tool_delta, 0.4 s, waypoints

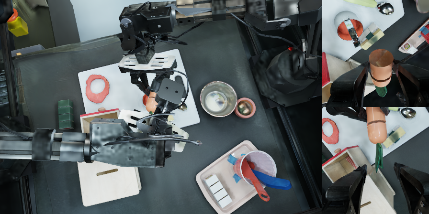R -24 574 90, -9 93 36, 92 21 -32, 44. L -7 629 184, 28 83 -48, 90 -40 -18, 35. Camera 769, 1 97 22, 100 -1 0

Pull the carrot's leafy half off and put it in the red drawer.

R501502527500500500501 L501500500500500500490
